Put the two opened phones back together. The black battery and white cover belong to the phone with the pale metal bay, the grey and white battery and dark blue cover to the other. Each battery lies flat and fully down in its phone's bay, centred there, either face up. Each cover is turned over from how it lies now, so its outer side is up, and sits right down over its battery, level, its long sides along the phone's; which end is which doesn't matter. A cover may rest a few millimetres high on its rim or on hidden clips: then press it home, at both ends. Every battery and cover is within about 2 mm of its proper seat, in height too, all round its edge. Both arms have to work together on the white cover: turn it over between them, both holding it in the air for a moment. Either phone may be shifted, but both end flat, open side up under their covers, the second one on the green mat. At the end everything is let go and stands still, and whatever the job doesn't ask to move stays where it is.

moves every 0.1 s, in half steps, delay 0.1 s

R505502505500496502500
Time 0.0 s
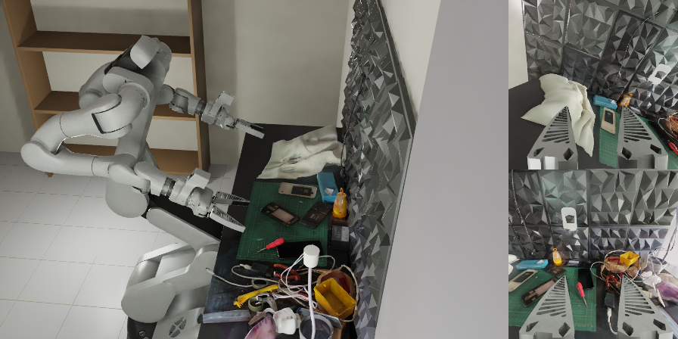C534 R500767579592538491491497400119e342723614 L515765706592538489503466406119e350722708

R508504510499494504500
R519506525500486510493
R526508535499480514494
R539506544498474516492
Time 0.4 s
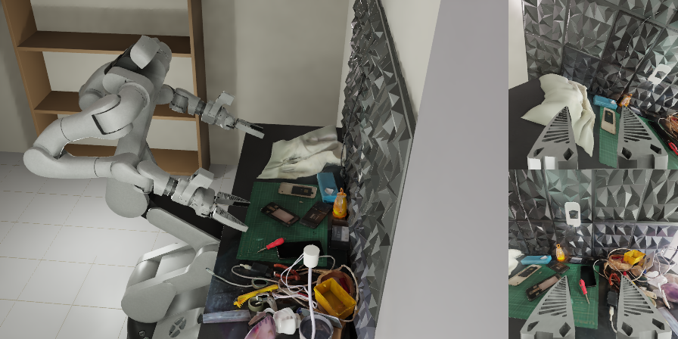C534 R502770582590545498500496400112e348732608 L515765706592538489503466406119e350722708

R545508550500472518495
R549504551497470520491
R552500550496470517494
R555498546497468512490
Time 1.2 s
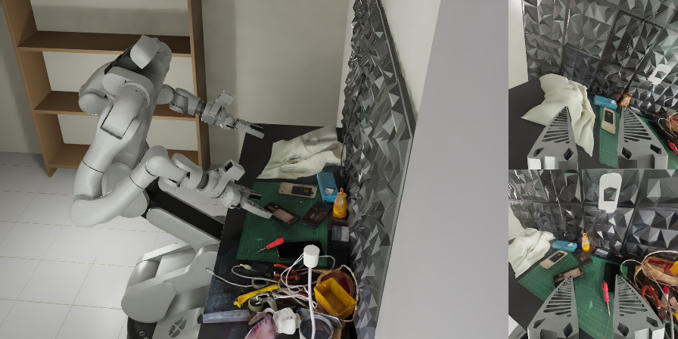C534 R515775602574561527534500406086e389755569 L515765706592538489503466406119e350722708

R552514515487474521500e658422325
R567512502483474519487e656410349
R581514499482474514486e650404382
R576498484485484503494
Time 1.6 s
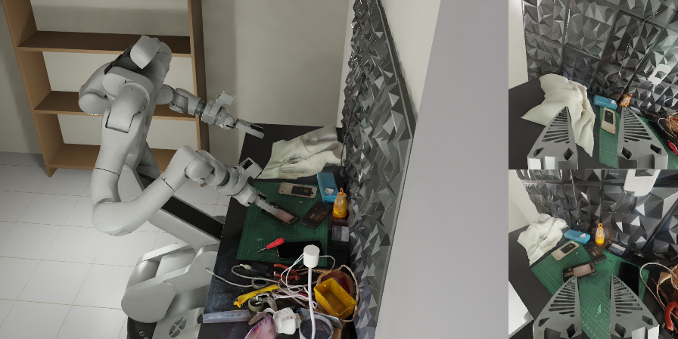C534 R524781609558573536552500415066e412745547 L515765706592538489503466406119e350722708

R568496500489482502486
R568510517490476506486e598440468
R568496508493482502495e585440473
R581484499492484498486
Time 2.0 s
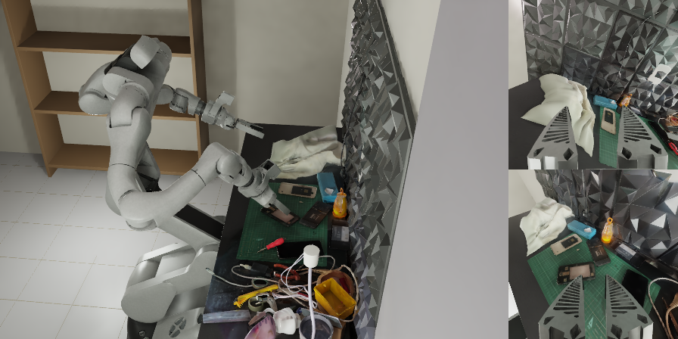C534 R533785612548578540564499423051e431734540 L515765706592538489503466406119e350722708

R577500515491478502485
R568492517493482502494
R570490517493484502488e583460514
R568508525493480504488e587458523
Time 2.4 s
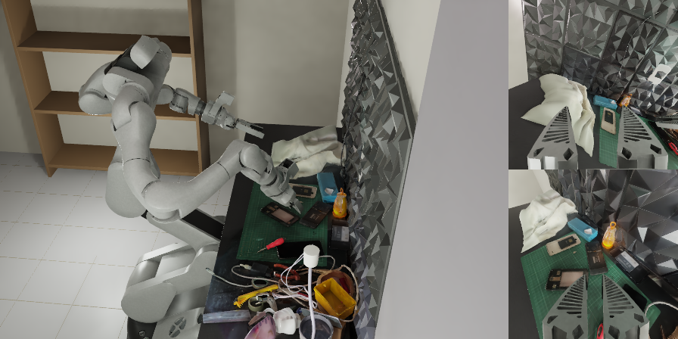C534 R542791616536583541575500434028e447728542 L515765706592538489503466406119e350722708

R574490518496484499495
R570494523496488499495
R562514525495490503494
R559512529495490503500
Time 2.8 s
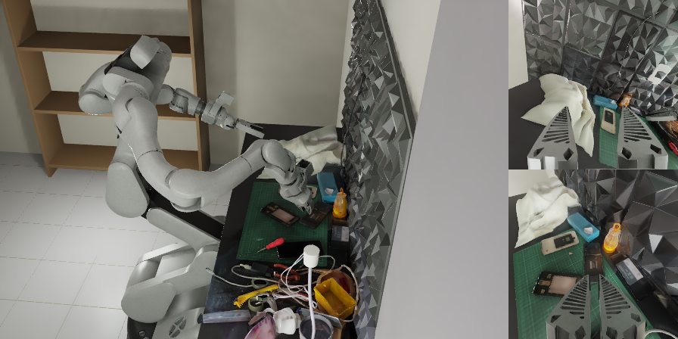C534 R554795620530586541581500442015e460723548 L515765706592538489503466406119e350722708

R539500518
R531500516
R528514513498500500500
R523516514
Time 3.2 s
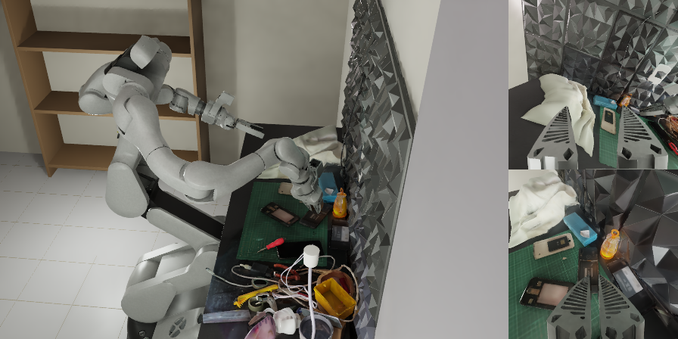C534 R561797623529587540582499443015e467722554 L515765706592538489503466406119e350722708

R521510513500498502500e520488517
R517510508e519486513
R518498509
R512500509
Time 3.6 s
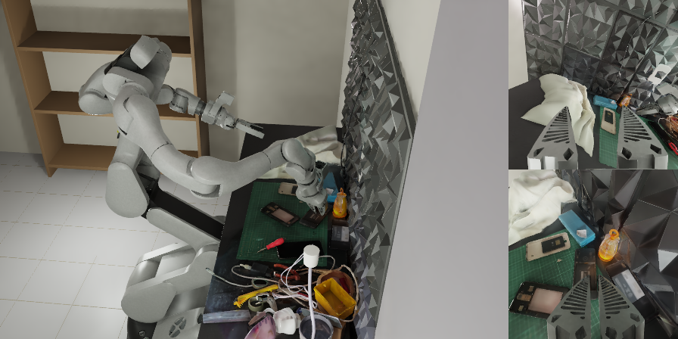C534 R565799624528587540583499444015e470721557 L515765706592538489503466406119e350722708

R508504508498500500500
R509506506
R510508502
R511508498
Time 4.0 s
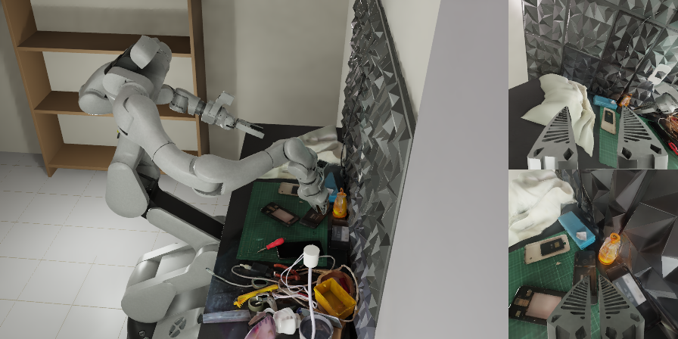C534 R566800626527588539583499444015e471721559 L515765706592538489503466406119e350722708

R508502500
R504500501
hold
hold
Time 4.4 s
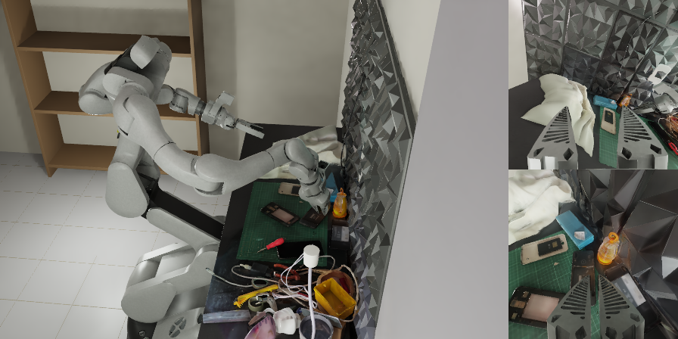C534 R566801626528588539583499444015e472721560 L515765706592538489503466406119e350722708

hold
R504504501500498502500
R505508503
R510512509
R510518511500496500500
R506522510
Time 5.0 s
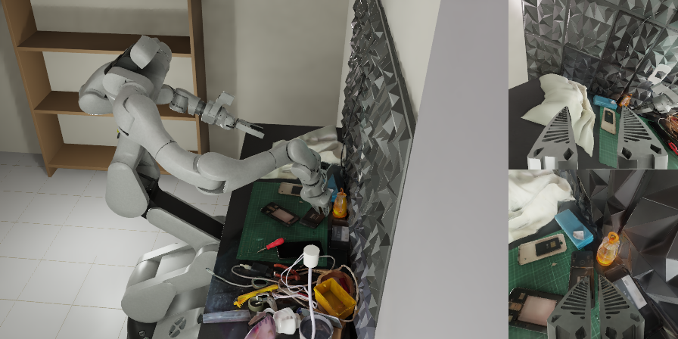C534 R568804627526588539584500445015e473721562 L515765706592538489503466406119e350722708

R506520508
R501518504
R498518501
R498516500
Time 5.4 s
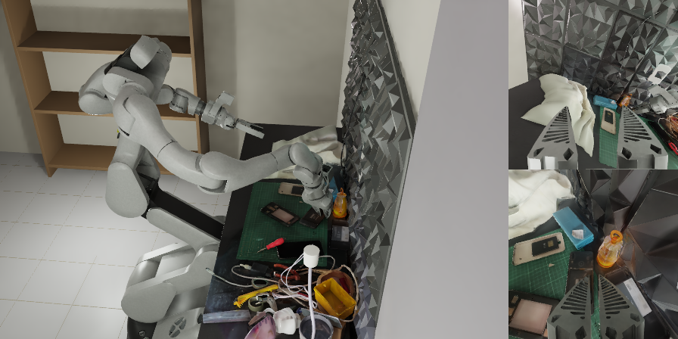C534 R569806628526588540584499446015e474722564 L515765706592538489503466406119e350722708

R498512500
R496508499
R496506499
R498504500500500500485
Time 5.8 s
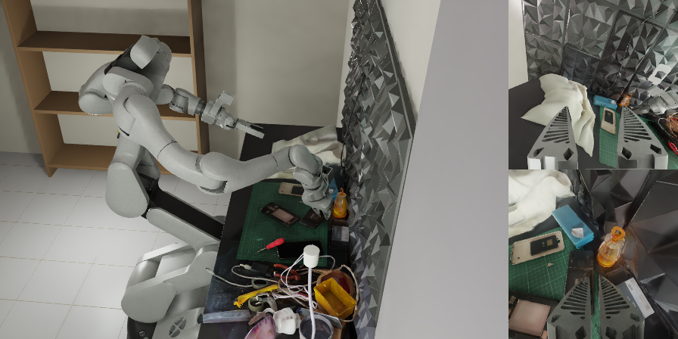C534 R569807628526588540584500446015e474723564 L515765706592538489503466406119e350722708

R498504500500500500485
hold
R499504498
R499504498
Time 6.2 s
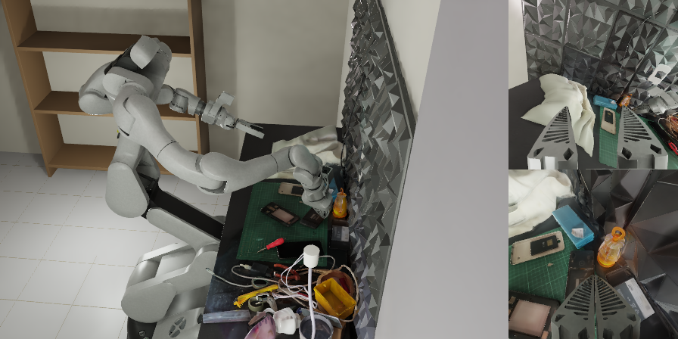C534 R569807628526588540584499446000e474722564 L515765706592538489503466406119e350722708

R499504498
R499500498
R499496498
R498494500500492500500
R500492500500482500500
R504492501500474500500
R508492502500470500500
R509492504500470498500
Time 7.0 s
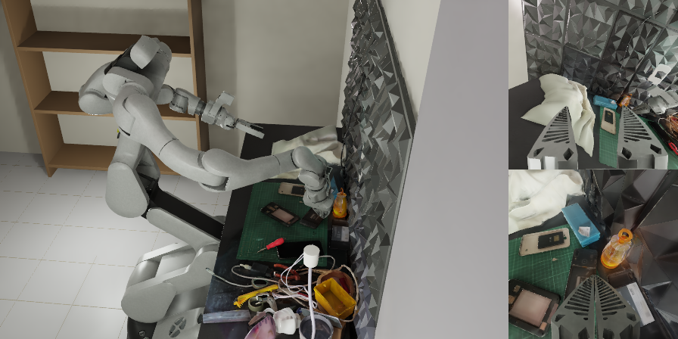C534 R568807628518588544592500461000e476720565 L515765706592538489503466406119e350722708

R509492506500470498500
R506492508500468500500
R508492508500468498500
R508494510500472498500
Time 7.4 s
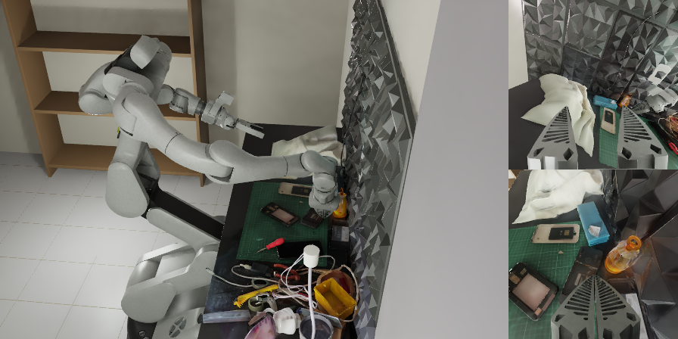C534 R569807629508588547599500483000e480718573 L515765706592538489503466406119e350722708

R504498509500476500500
R504500509500486500500
R502502507e504498515
R500504502e501498496
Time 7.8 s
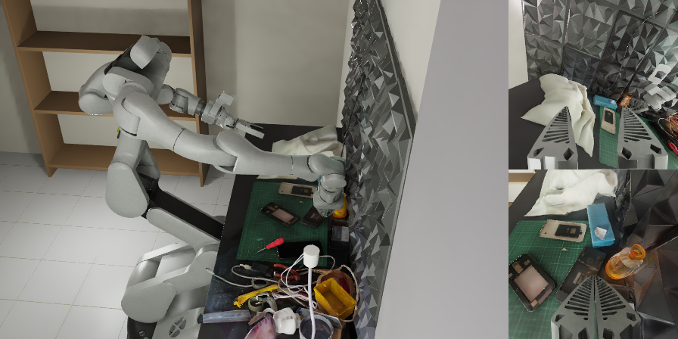C534 R569807630503588548600500494000e483717582 L515765706592538489503466406119e350722708

R500502500
hold
hold
R500504500500500500517
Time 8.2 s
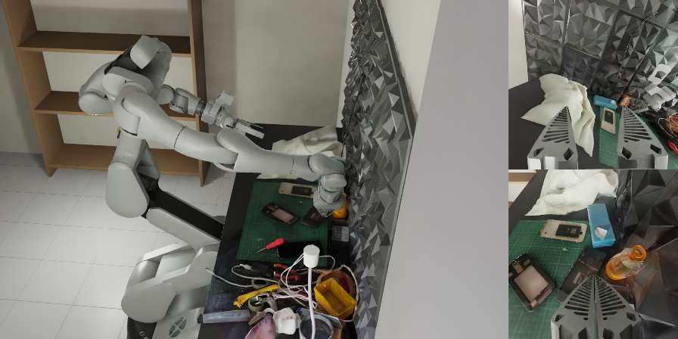C534 R569807630503588548600500494000e484716583 L515765706592538489503466406119e350722708

R500504500500500500517
R498504501500500500514
R494504501
R500500500
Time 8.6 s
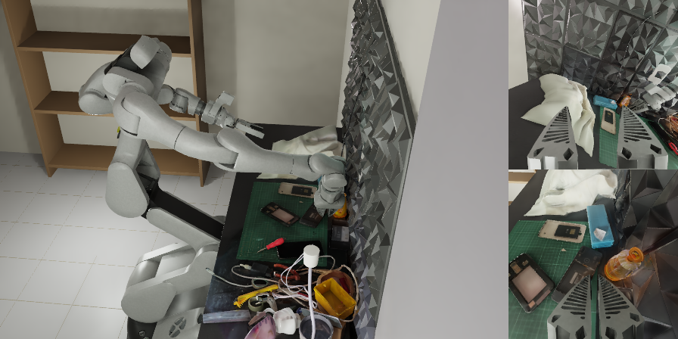C534 R570807631504588548600499494016e484716583 L515765706592538489503466406119e350722708

R500500500
hold
hold
hold
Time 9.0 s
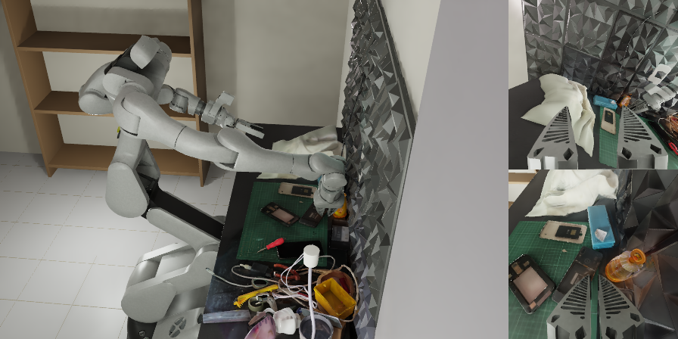C534 R570807631504588548600499494016e484716583 L515765706592538489503466406119e350722708

hold
hold
hold
R500494498
R500486498
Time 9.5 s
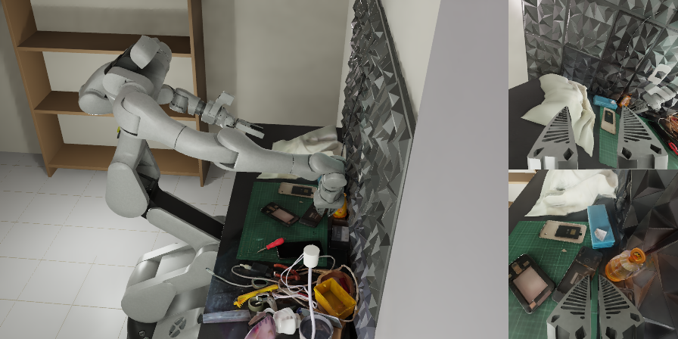C534 R570807631503588548600499494016e484716581 L515765706592538489503466406119e350722708

R496480501498506500508
R493478504498512500508
R483482504498520501516
R480486505496524501513
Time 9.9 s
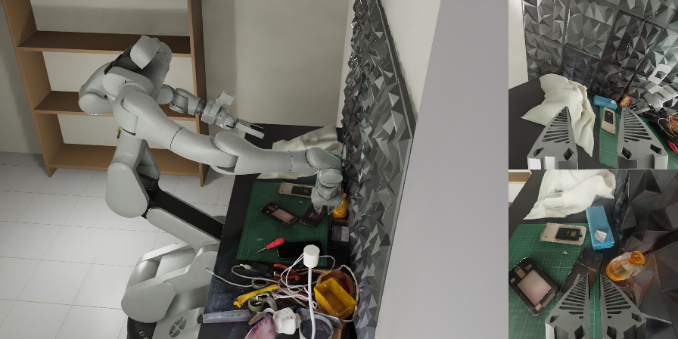C534 R568805631507589545599499486029e482714573 L515765706592538489503466406119e350722708

R480488507496526501519
R482488508496524501513
R486494505498514501507
R486500505499514504516
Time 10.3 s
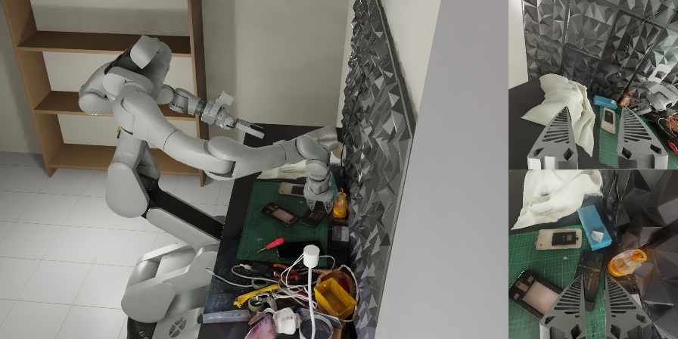C534 R565803632514591540596498471047e479713565 L515765706592538489503466406119e350722708

R486500507497518503515
R485502509498512501508
R487502509500512502516
R488502507500516502516
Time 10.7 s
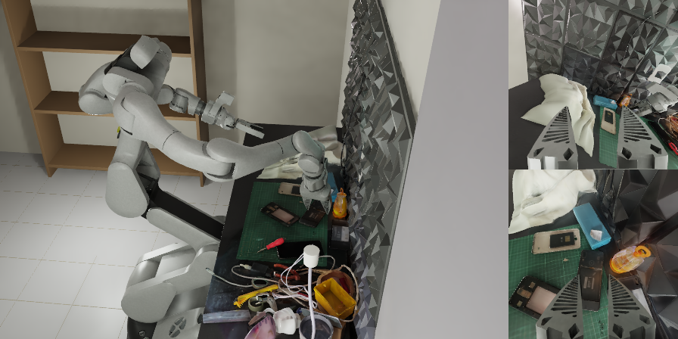C534 R563803633517591536592498461068e479714565 L515765706592538489503466406119e350722708

R486504507498514501508
R484504506497512503509
R485502509499512504508
R491502510501506502505
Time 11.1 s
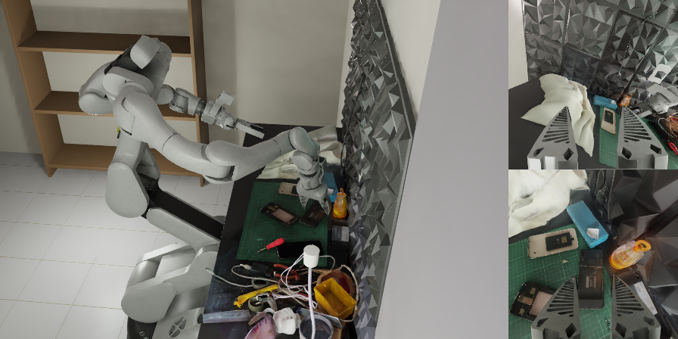C534 R562803633520592532587498452083e478715565 L515765706592538489503466406119e350722708

R492502508
R496500507
R496498507
R498498508
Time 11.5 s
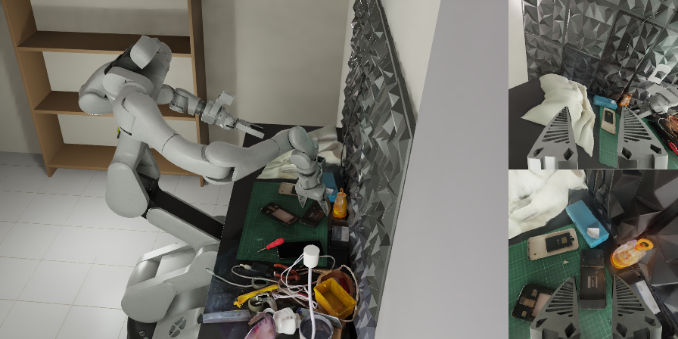C534 R561804633520593532587498451083e478716565 L515765706592538489503466406119e350722708

R499498506
R499500504
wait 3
R502504507
R503508513
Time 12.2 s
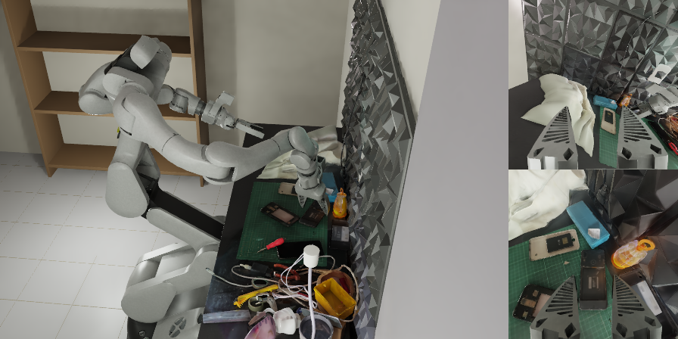C534 R561804634520592533587499451083e478716566 L515765706592538489503466406119e350722708

R503512513
R504512509
R505512503
R504512501
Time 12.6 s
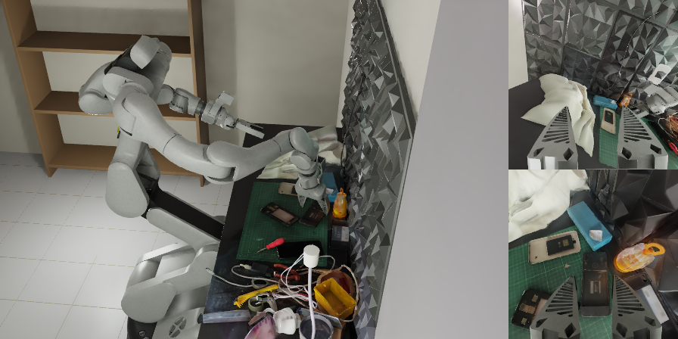C534 R561806637519592534587500451083e479717568 L515765706592538489503466406119e350722708

R503514497
R503516495
R503514495
R503510497
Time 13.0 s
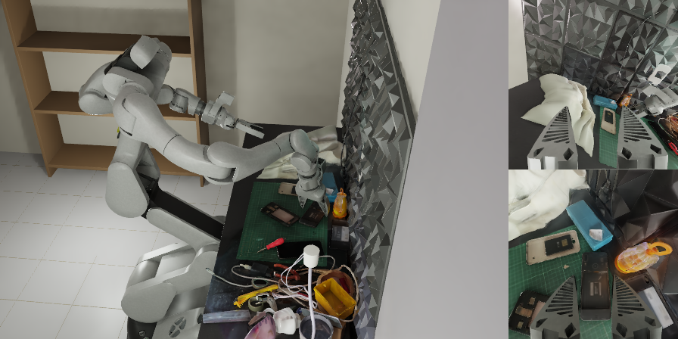C534 R561807637519592534587500451083e479718568 L515765706592538489503466406119e350722708

R503506495
R501504494
R501504494
R501504494
R501504496498502500476
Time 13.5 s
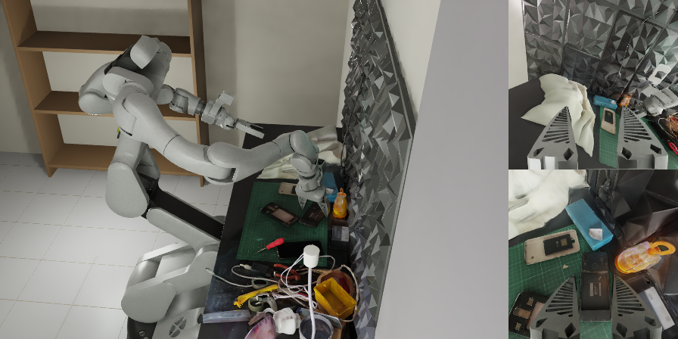C534 R562808636519592533587499451083e478718569 L515765706592538489503466406119e350722708

R500502498498502500476
R498500500500500502491e503492497
R498500500500500500494e503490497
R500498500500500500494
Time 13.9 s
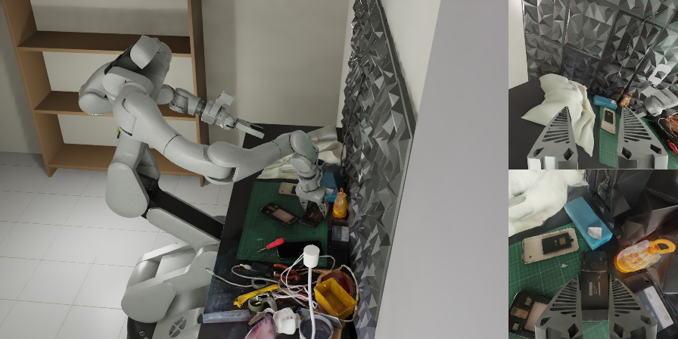C534 R562809636520592533587499451066e479718569 L515765706592538489503466406119e350722708

R500498500500500500494
R500500500500500500504
hold
hold
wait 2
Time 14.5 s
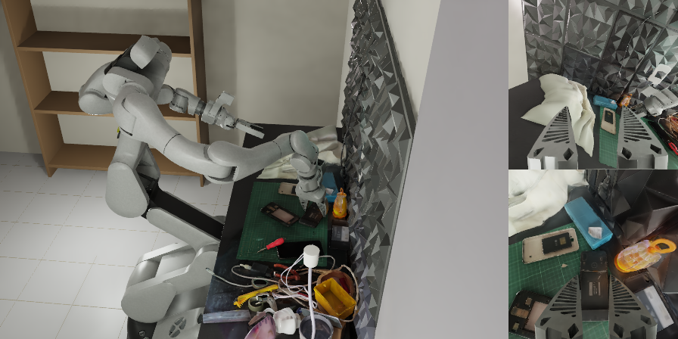C534 R562809636520592533587499451066e479717568 L515765706592538489503466406119e350722708

hold
R500498500500500500490
R500494500
R500494500500492500490
R501492496500482500490
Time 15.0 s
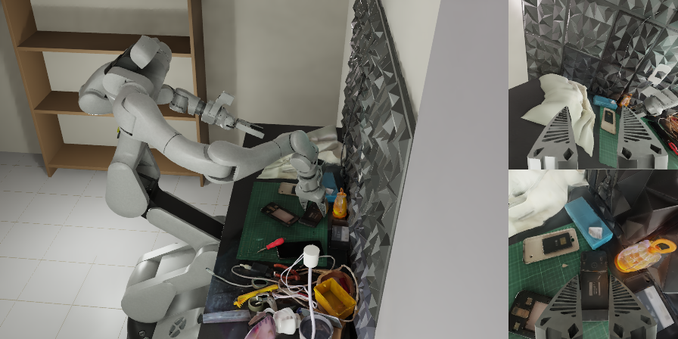C534 R561808636518593533588499453065e479716568 L515765706592538489503466406119e350722708

R504492493500476500490
R506492491500474498490
R506492493500474498490
R505492495500474498490
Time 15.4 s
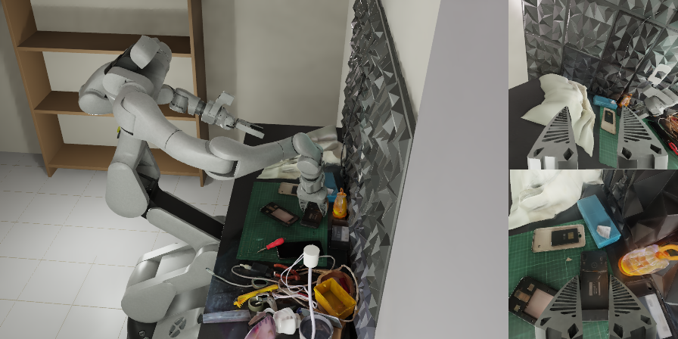C534 R560808635512592536595500470065e480713567 L515765706592538489503466406119e350722708

R505492495500474498490
R505494495500476498490
R507496498500484498490
R504498499499492498490
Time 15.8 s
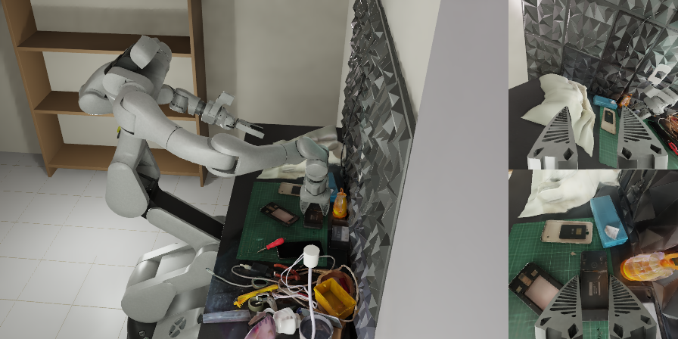C534 R561808634506592538599499484065e481712568 L515765706592538489503466406119e350722708

R502500500
R502500500
hold
hold
R502500499500500500514
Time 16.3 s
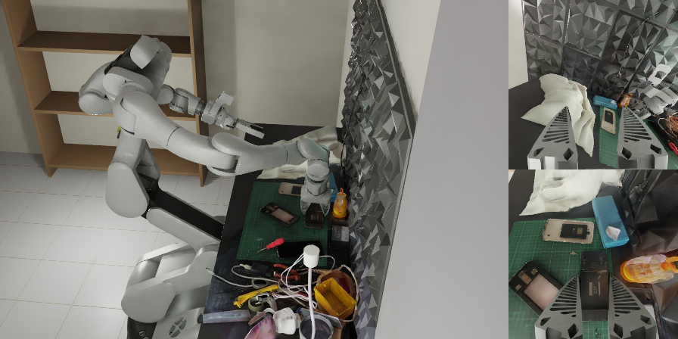C534 R561808634506592538599499486065e481712569 L515765706592538489503466406119e350722708

R502500499500500500514
R500500500500498500510
hold
hold
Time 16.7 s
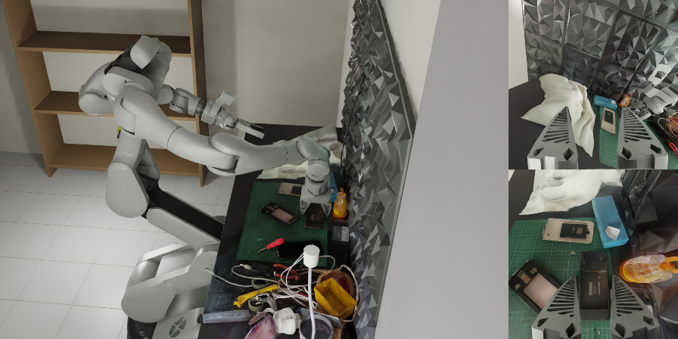C534 R561808634506592538599499486077e481712569 L515765706592538489503466406119e350722708

hold
R500490500
R500480500
R499472504500512500483
R498468508500522500483
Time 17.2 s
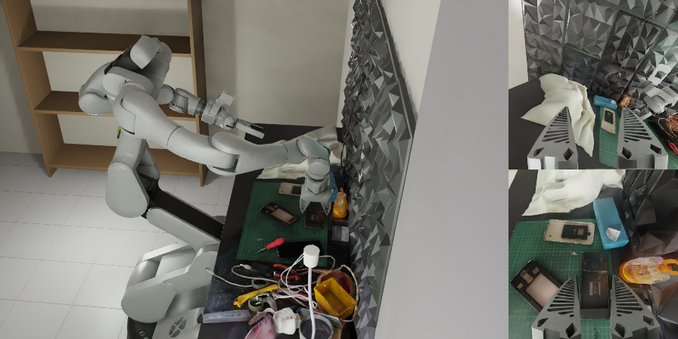C534 R560806635507592538599499484067e481711568 L515765706592538489503466406119e350722708

R496474516500530498482
R495480519500534498491
R483492520502536500500
R480498524502536500500e487544511
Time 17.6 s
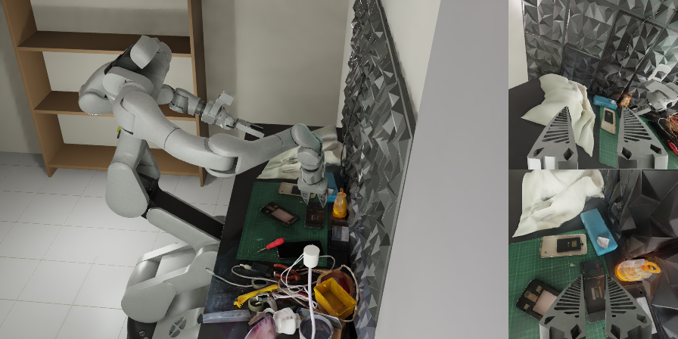C534 R561799639519591536592497461048e480713567 L515765706592538489503466406119e350722708

R476506523500536502500e488554526
R469512527499536504500
R468512531501536504500
R465518535501534504500
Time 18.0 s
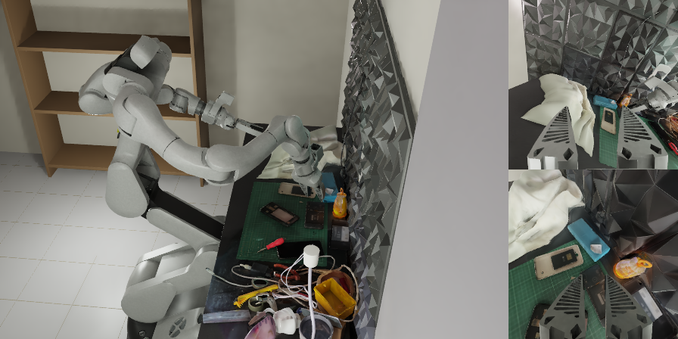C534 R561796644530590531577496437048e478721572 L515765706592538489503466406119e350722708

R467520535501534504500
R482504533500538500500
R482504533500542500500
R474508539501544502500e480540538
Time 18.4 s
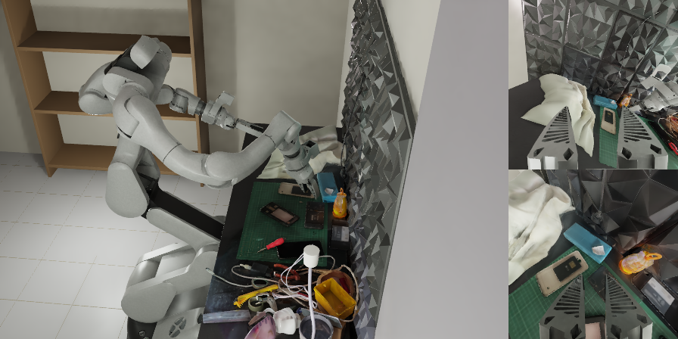C534 R558797650536590524563496422048e477727578 L515765706592538489503466406119e350722708

R471510542501546502500
R479506534500548500500
R509484515499550494500e563356443
R524472510500552492500e567344477
